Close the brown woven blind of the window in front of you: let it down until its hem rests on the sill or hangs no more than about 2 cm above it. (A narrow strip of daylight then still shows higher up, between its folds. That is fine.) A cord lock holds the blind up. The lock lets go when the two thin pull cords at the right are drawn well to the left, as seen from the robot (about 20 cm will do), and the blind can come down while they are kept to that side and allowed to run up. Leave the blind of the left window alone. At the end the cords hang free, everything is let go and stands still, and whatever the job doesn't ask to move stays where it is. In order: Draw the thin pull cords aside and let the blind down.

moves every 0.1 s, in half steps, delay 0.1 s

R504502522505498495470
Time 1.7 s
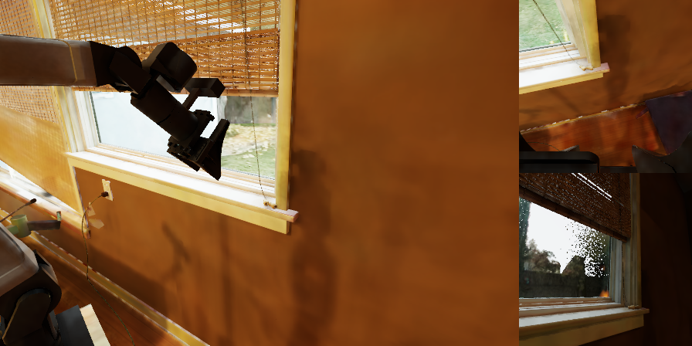C518 R469544383551569552571502429074

R510506541511496492470
R517512566518494486482
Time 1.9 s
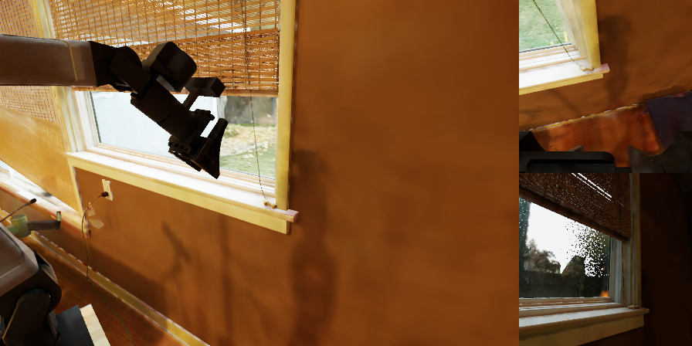C518 R470543385552566554571502430040

R521524584520492486500
R520530582518494488500
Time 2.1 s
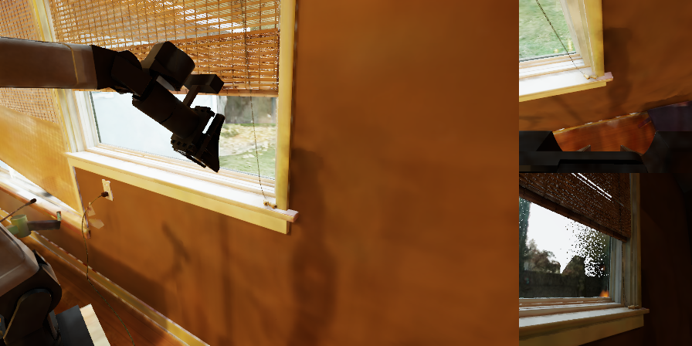C518 R471543391553561559574502432045

R525528585520494486500
R528524588521494484500
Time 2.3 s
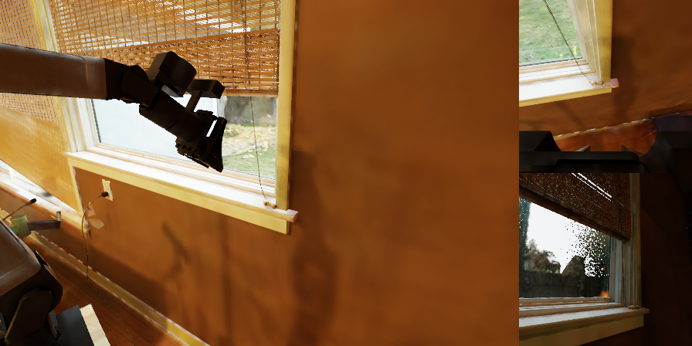C518 R472546397553557563575503434043

R527520586523494481500
R528520590525494481500
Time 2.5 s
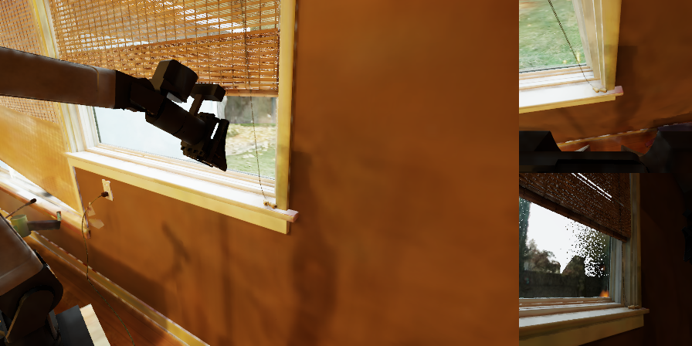C518 R474547404553551567577503437043

R528520590525494481500
R527516586525496483500
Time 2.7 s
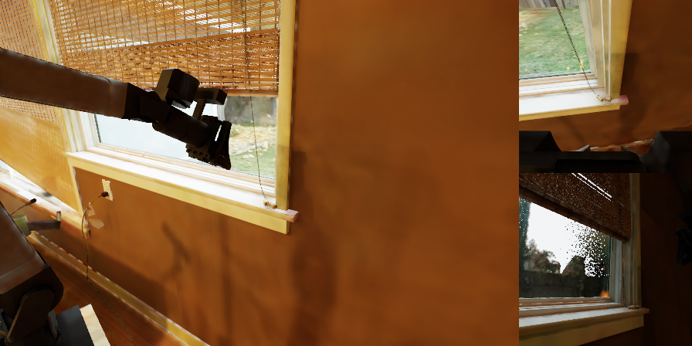C518 R476548410554545571579503439043

R526516589525494481500
R524516589525494481500
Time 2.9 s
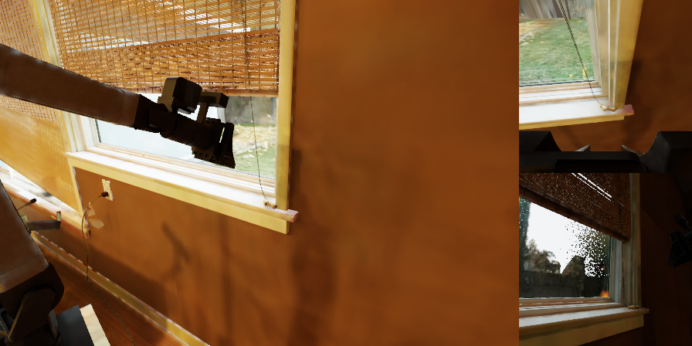C518 R477549417554538575580503441043

R523518585525494481500
R521518577523494483500
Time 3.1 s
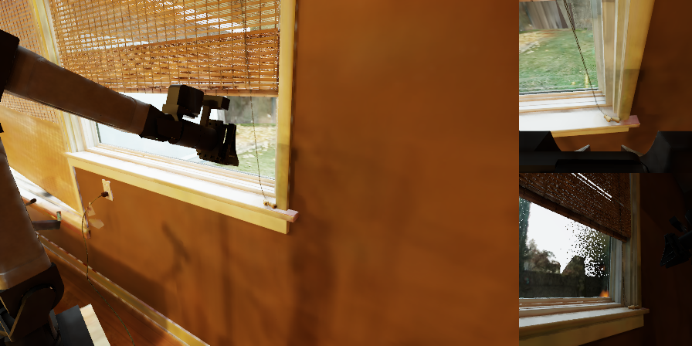C518 R479550424554531578582503443043

R517518566519496484500
R515514556518496486500
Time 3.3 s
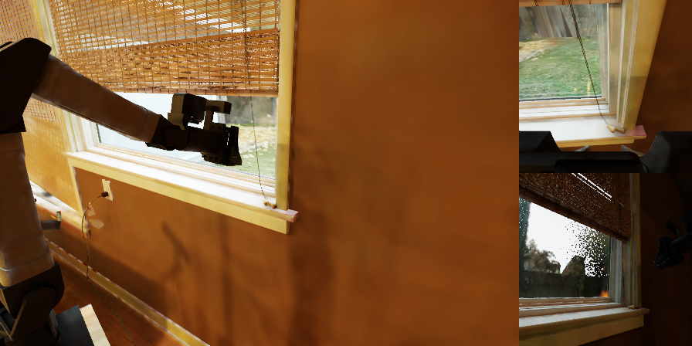C518 R481551429554525580583503444043

R510512549514496487500
R508508539512496489500
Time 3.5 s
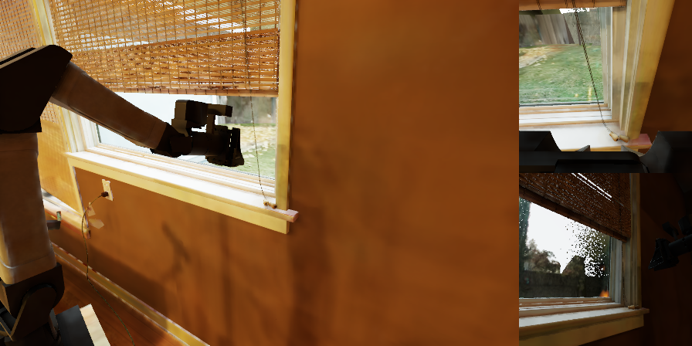C518 R482552433554520582583503445043

R505506527507496493500
R505504524507496493500
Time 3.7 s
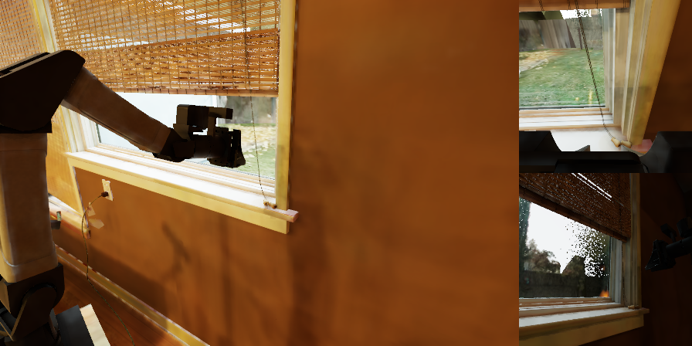C518 R482553435554518583584502445043

R503504524505498493500
R503508526505498493500
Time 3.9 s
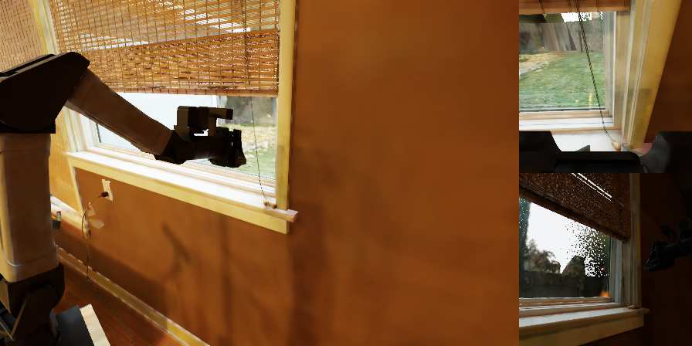C518 R483552436554515583584502445043

R501512528503496495500
R503512526503496495500
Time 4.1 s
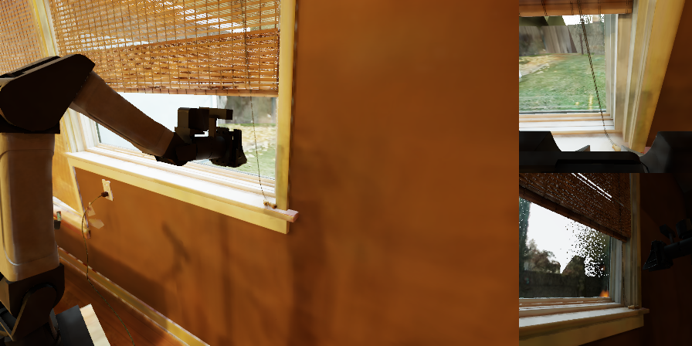C518 R483553438553514584584502446043

R505510524503496495500
R502508518
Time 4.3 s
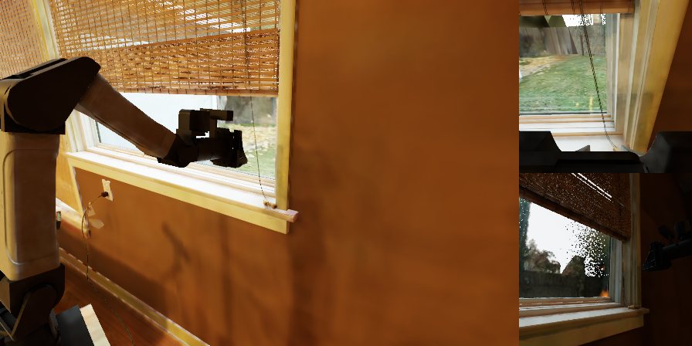C518 R484553439553512584584501446043

R499508515
R498508511
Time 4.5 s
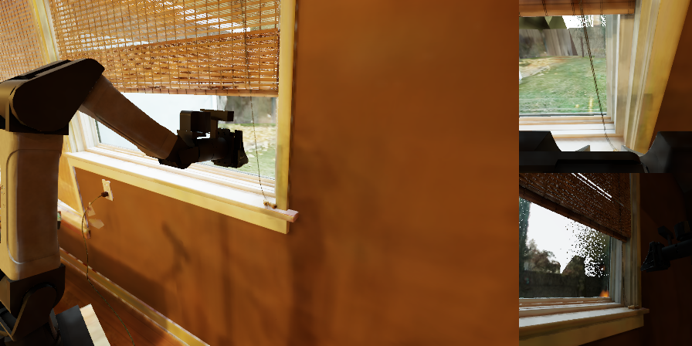C518 R484553439553511584584501446043

R498510511
R496512511
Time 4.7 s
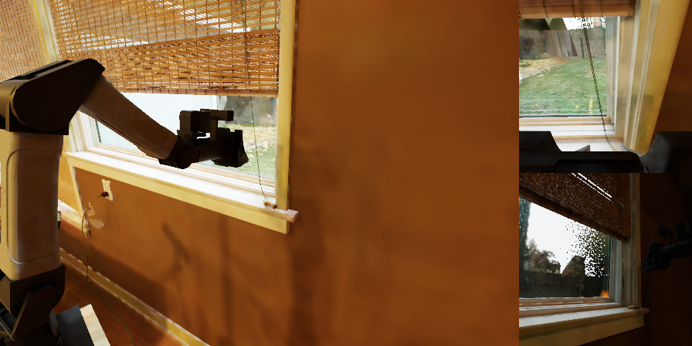C518 R484552440553511584584501446043

R496512509
R495510505
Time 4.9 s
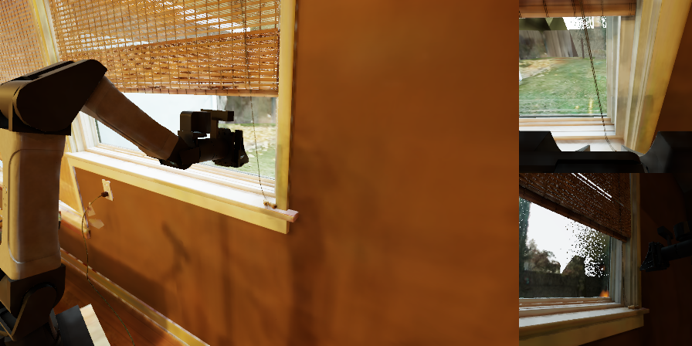C518 R484554441553511584585501447043

R498504502
hold
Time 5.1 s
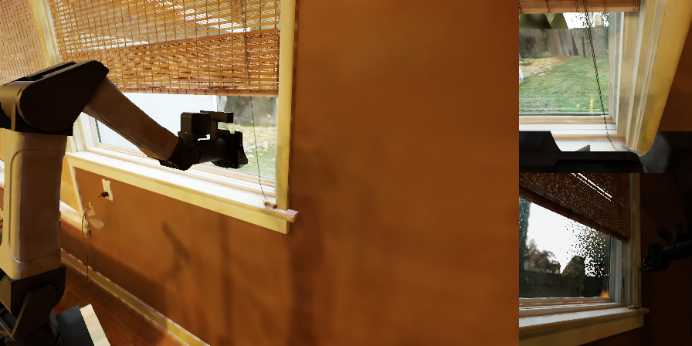C518 R483554441552511584585501447043

hold
hold
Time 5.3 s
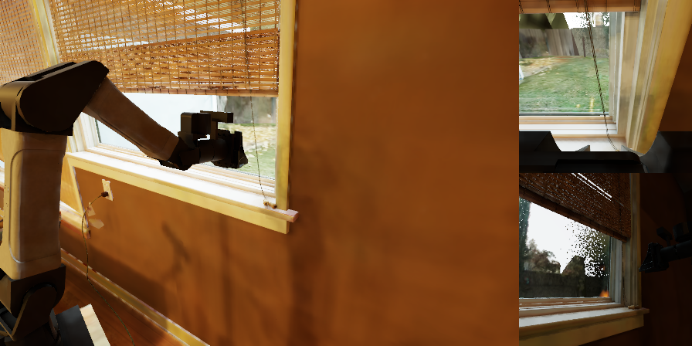C518 R483554441552511585585501447043

R509512513500500500491
R518522527500500498491
R527538546497500496495
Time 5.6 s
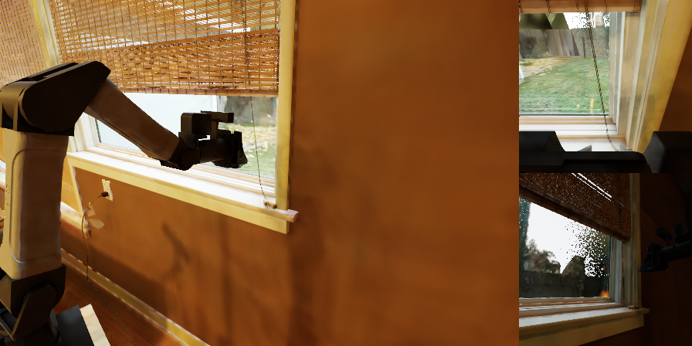C518 R485555443552511585585500448029

R533548555495500495505
R528540550497500494500
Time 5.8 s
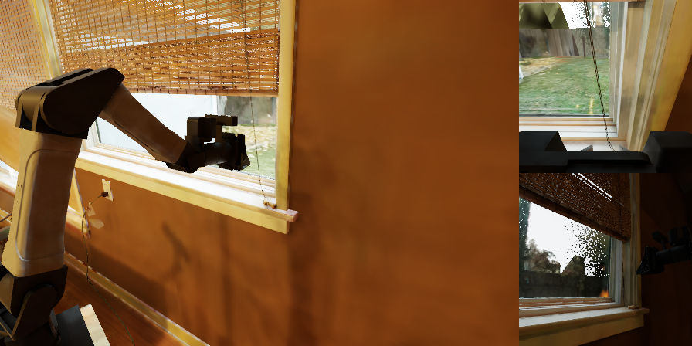C518 R488559447552512585585499448034

R528534551497500494500
R529528553498500492500
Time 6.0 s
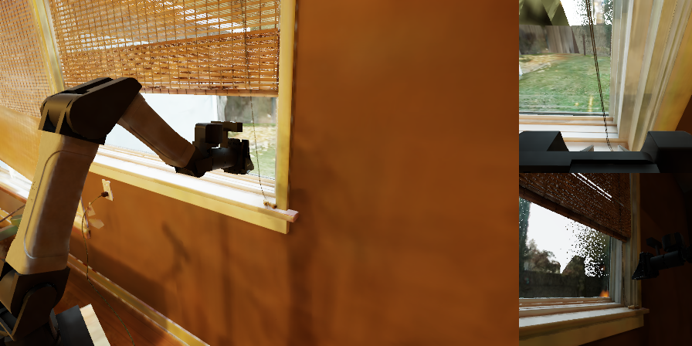C518 R490564451552513585585498448034

R534522557498500492500
R521518535499502494500
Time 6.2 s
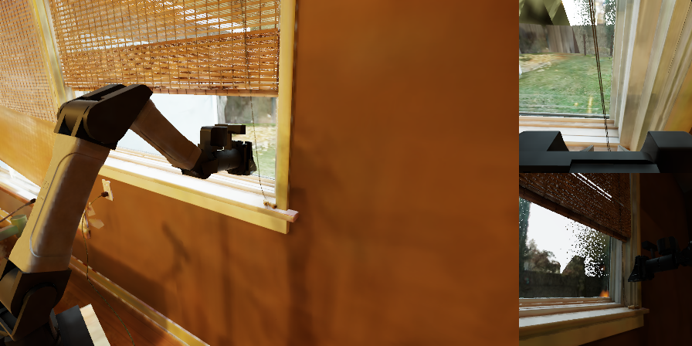C518 R493565457551511585586496449034

R518518527497502496500
R517516525495502497500
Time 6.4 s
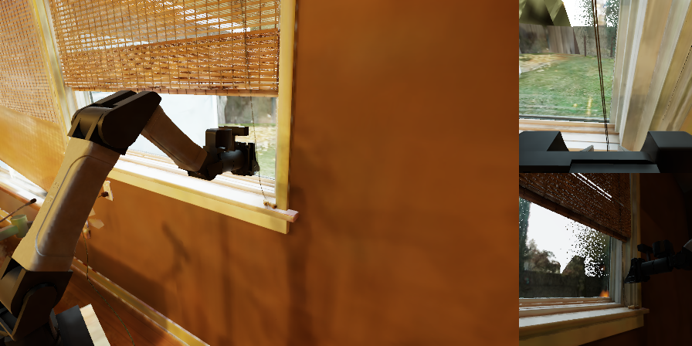C518 R494567459551511585586495449034

R520514531
R517520525493502497500
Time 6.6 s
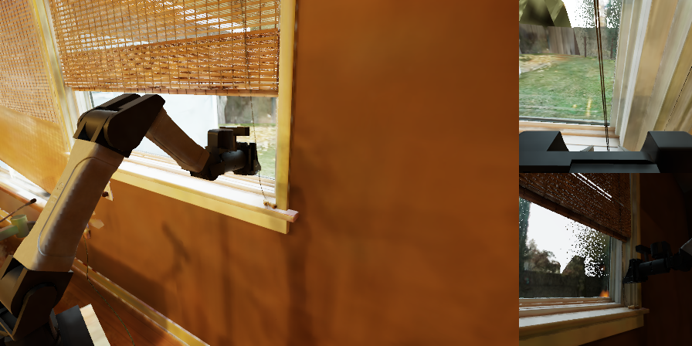C518 R496566463551508585586493449034

R511528516492502500500
R506532509490502502500
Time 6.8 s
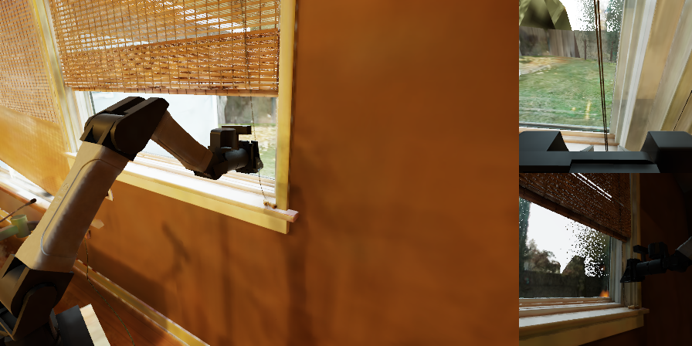C518 R497565465551507586586492449034

R505532507490502502500
R507530507490502502500
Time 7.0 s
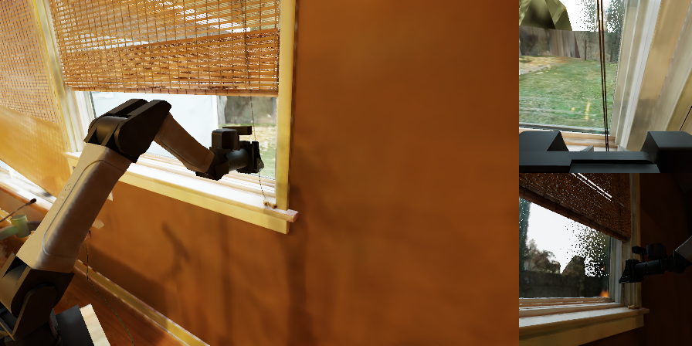C518 R498566466551507586586492449034

R508528509490502502500
R508528509488502502500
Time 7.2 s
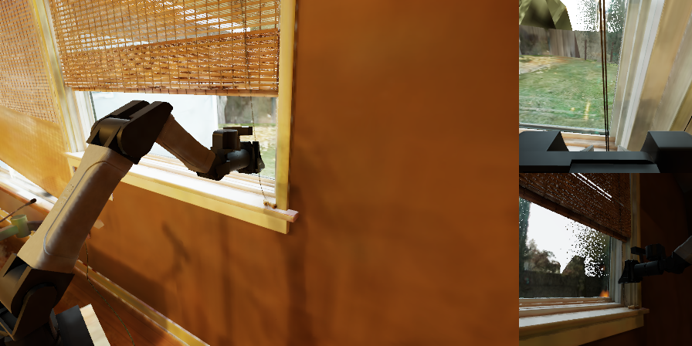C518 R498566467551507586586491449034

R505530505489502504500
R502530502489502504466
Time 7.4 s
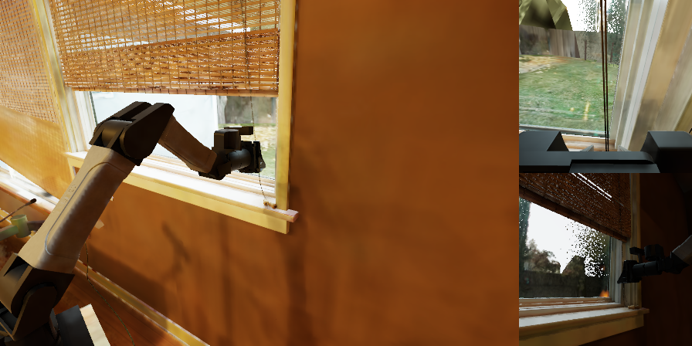C518 R499566468551507586586490449034

R499530496491502506466
R499532494491502506479
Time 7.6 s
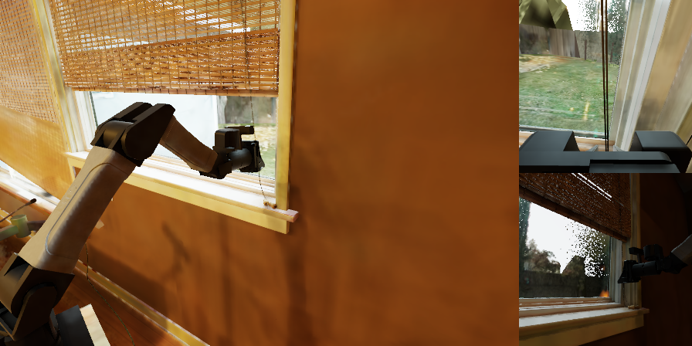C518 R499566468551507586586490450002

R499530494491502506500
R499530494491502506500
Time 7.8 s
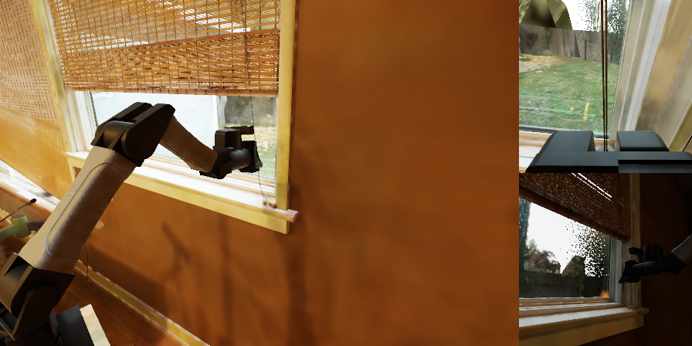C518 R499566468551507586586490450002

R499530494491502506500
R499530494491502506498
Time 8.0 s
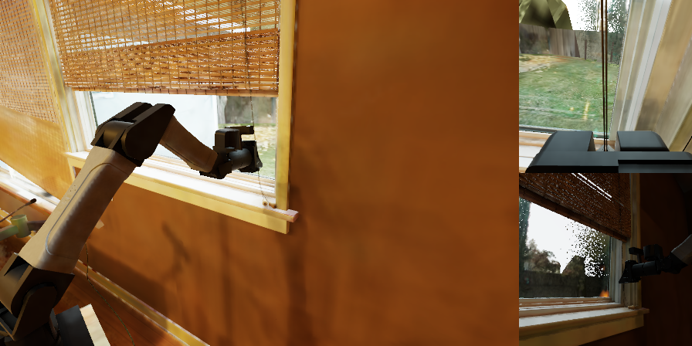C518 R499566468551507586586490450002

R499528494491502506498
R501528494493502505498
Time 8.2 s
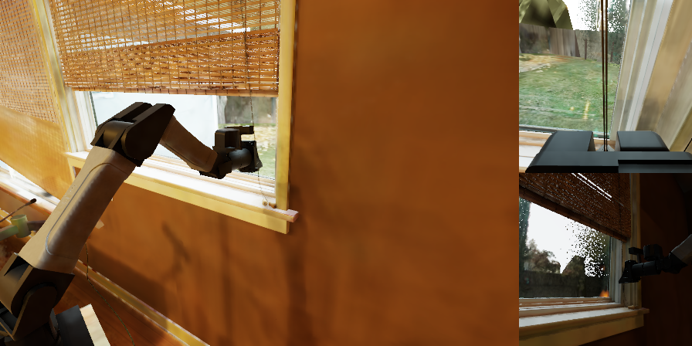C518 R499566469551507586586490450002

R501526494493502504498
R501526494493502504498
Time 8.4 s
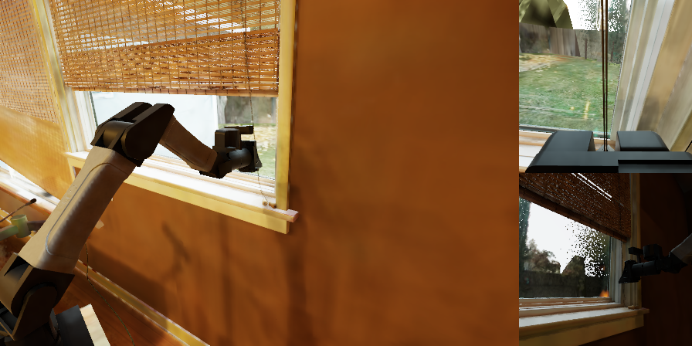C518 R499566469551508586586490450002

R501526494493502504498
R501526494493502504498
R501524494493502504498
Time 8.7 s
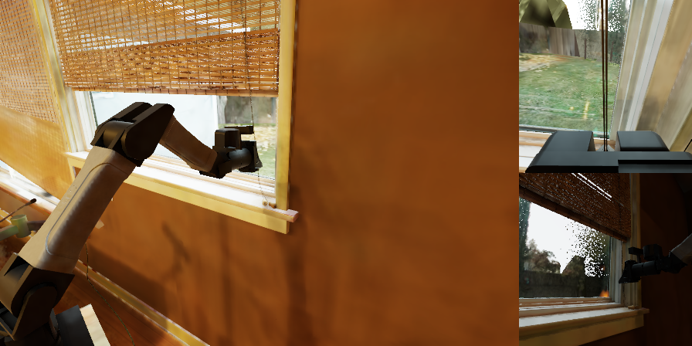C518 R499566468552508585586490449002

R499524494493500504498
R499524496494500503498
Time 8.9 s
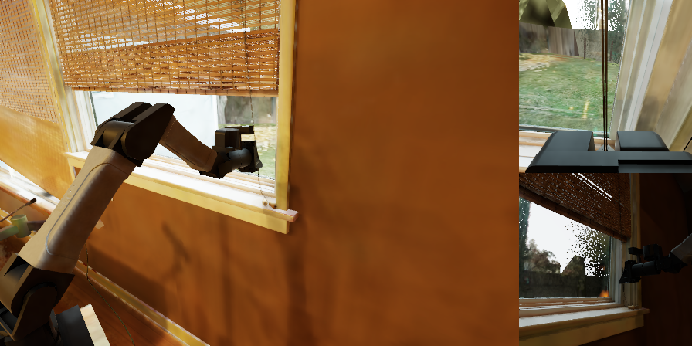C518 R499567468552508585585490449002

R499520496
R499516496
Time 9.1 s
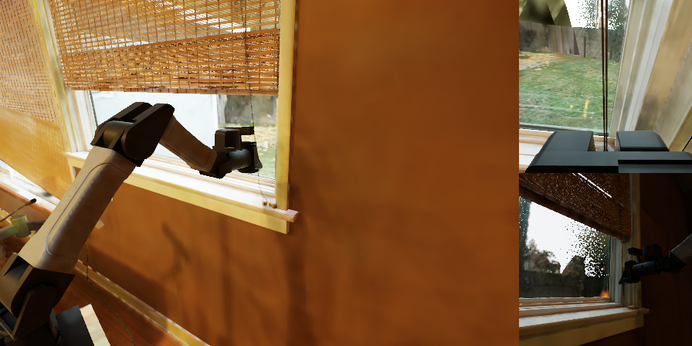C518 R499567468552509585585490449002

R498516498
R498514498
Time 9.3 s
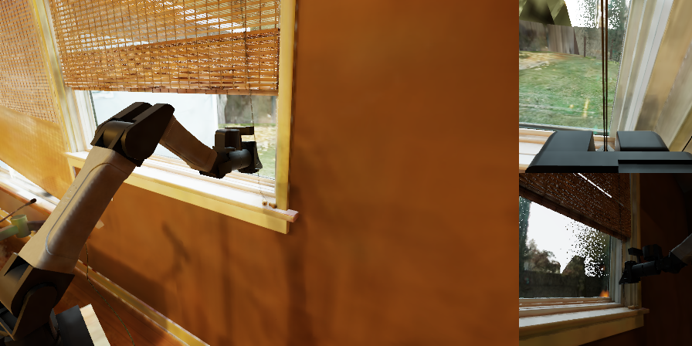C518 R499567468552509585585490449002

R498514498
R500512498
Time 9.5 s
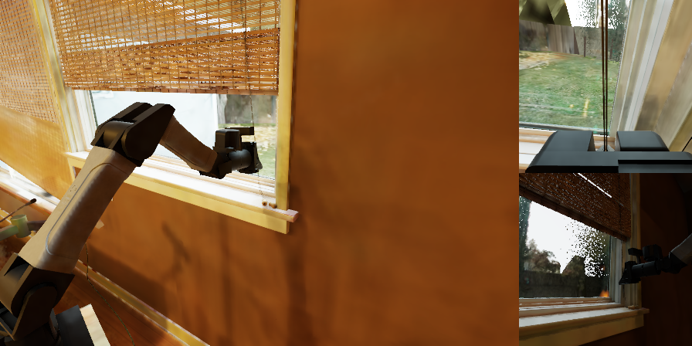C518 R499568468552510585585490449002

R500508498
hold
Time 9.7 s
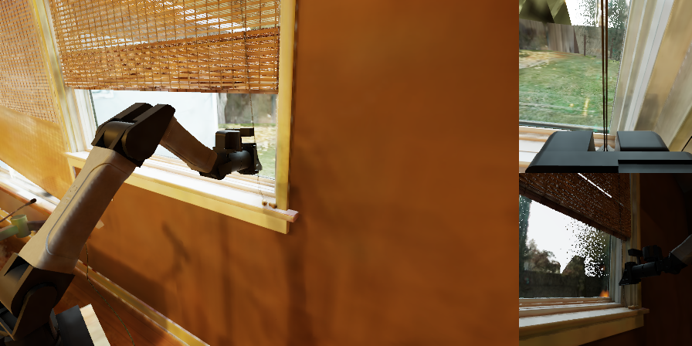C518 R499569468552511585586490449002

hold
R500496500
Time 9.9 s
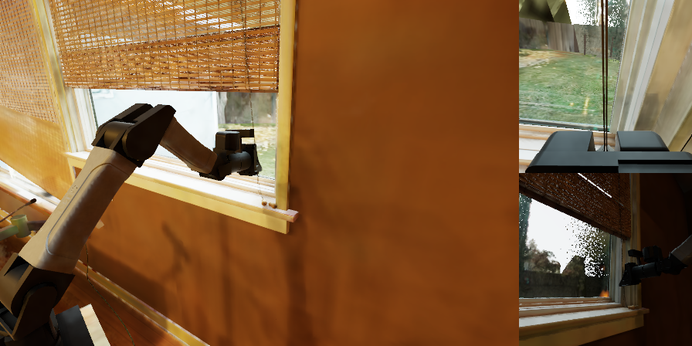C518 R499570468552511585586490449002

R500494502
R498494502
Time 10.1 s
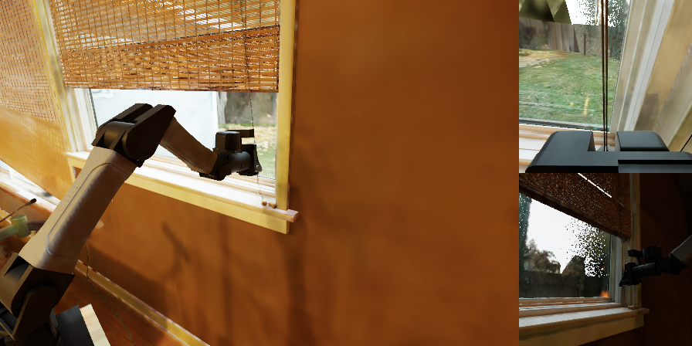C518 R499570468552511585586490449002

R500494502
R500494500
R500494500
R500494502
R500496500
R475504499502500502498
R451512498503500504498
R428518496504500507498
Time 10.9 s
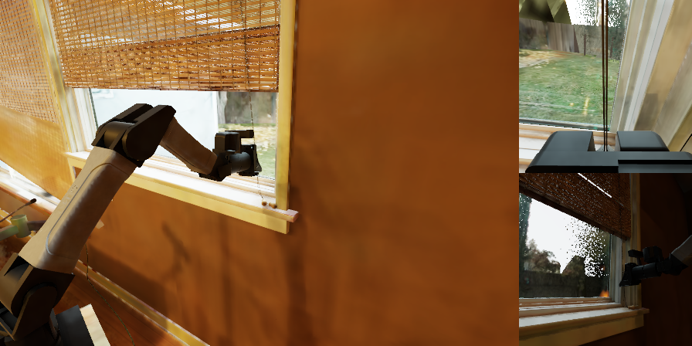C518 R497572467551511585586489450002

R412510499506500509498
R414498497510504508498
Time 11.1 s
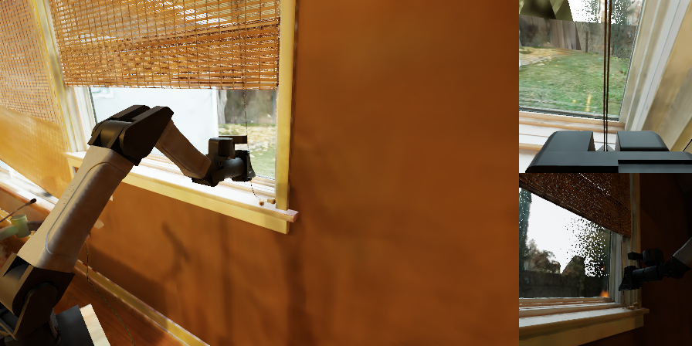C518 R489578467549515586587491452002

R449476498513506506498
R452464503517506505498
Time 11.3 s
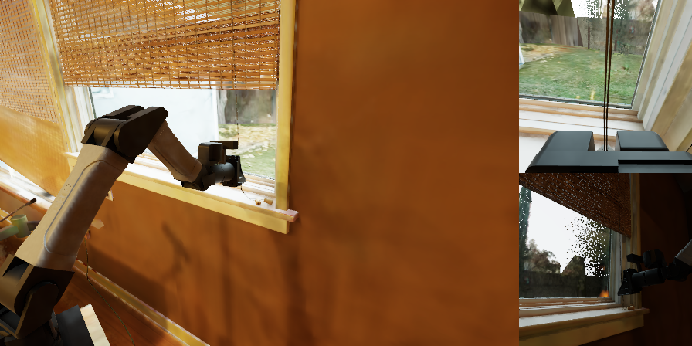C518 R481582467549517586587492452002

R445458511520504506498
R431460512520502506498
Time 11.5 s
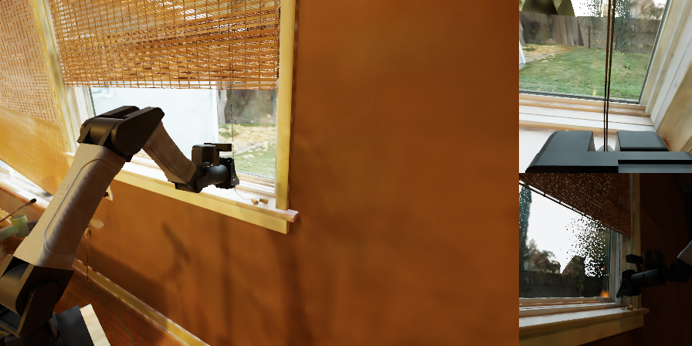C518 R478582467549517585587494451002

R443458511520500506498
R435458521518496507498
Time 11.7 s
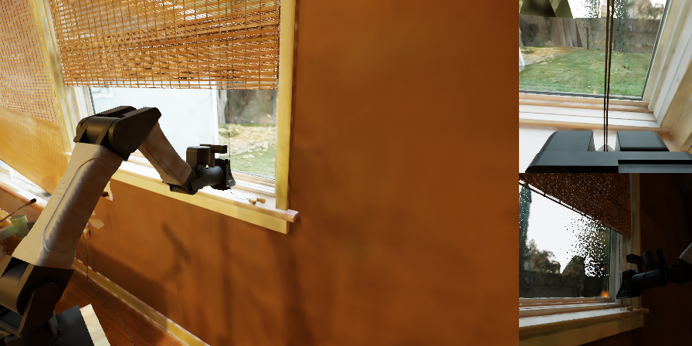C518 R472583468549516586587496451002

R434458525518496509498
R425460531518494511498
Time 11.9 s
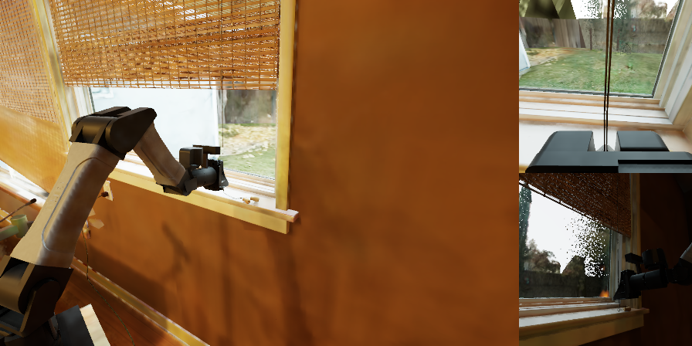C518 R467584469547516587588498453002

R440460524518496509498
R432462530518492509498
